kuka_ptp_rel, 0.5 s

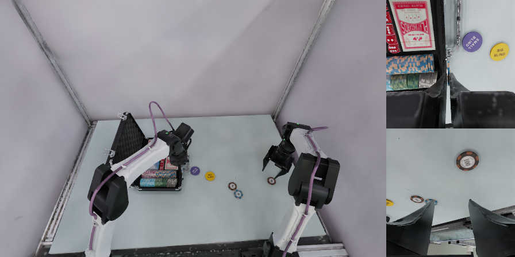R joints -19 116 95 -73 -4 22, 328 -391 86, -4 9 -99, -65 -76 -4, 55. L joints -38 123 108 -55 -9 -34, 374 15 107, 36 -10 -93, -5 -99 9, 3. Camera -79 -14 869, 66 -3 -75, -5 -100 0

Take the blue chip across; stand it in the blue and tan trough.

R: PTP_REL {A1 -1.24, A2 0.84, A3 -2.55, A4 4.01, A5 -0.07, A6 -1.95}
R: GRIP(54.1)
L: PTP_REL {A1 0.11, A2 0.14, A3 0.22, A4 -0.11, A5 0.36, A6 0.36}
L: GRIP(0.0)
